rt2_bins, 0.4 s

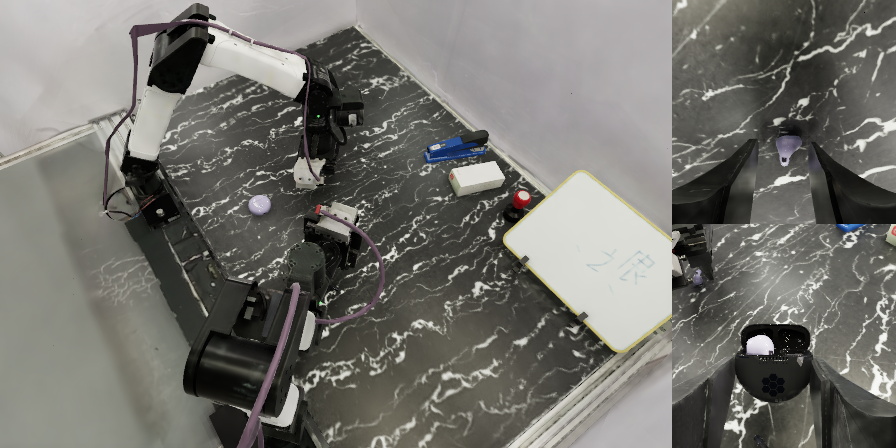R 281 -72 110, 82 57 -9, 56 -82 -5, 50. L 363 137 22, -9 -13 -99, -76 65 -1, 33. Camera 13 -445 831, 30 45 -84, 83 -56 0

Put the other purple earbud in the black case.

0 128 128 128 128 128 128 236 128 128 128 128 128 128 164
